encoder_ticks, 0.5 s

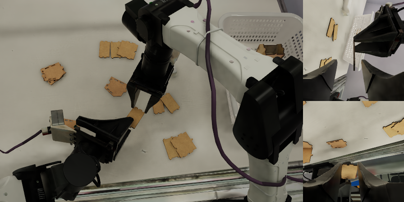R joints 37 123 107 -81 -13 60, 253 -30 109, -25 10 -96, -41 -91 1, 30. L joints -70 79 15 40 -40 -106, 197 10 109, 84 -44 -32, 29 -13 95, 44. Camera 21 5 719, 37 -9 -93, -2 -100 9
2468,3445,3263,1124,1904,2735,30,1253,2952,2222,2507,1595,836,44

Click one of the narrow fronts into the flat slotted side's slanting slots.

2468,3445,3263,1124,1904,2735,19,1264,2964,2241,2530,1609,852,14
